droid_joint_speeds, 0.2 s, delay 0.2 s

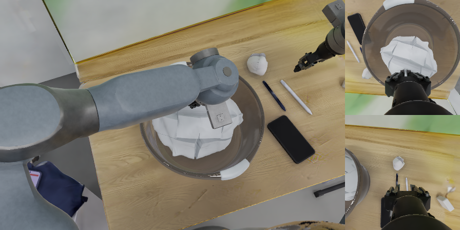R joints -98 -54 9 89 129 -20 -22, 464 -516 154, 24 3 -97, 9 -100 0, 39. L joints 134 90 -98 -90 4 0 61, 464 -163 172, 31 -13 -94, 8 99 -11, 10. Camera 119 63 948, 39 -16 -91, -37 -93 0

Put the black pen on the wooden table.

[0.00, 0.00, 0.00, -0.01, 0.00, 0.00, 0.00, 0.62, 0.06, 0.02, 0.03, 0.09, 0.04, -0.04, -0.04, 1.00]
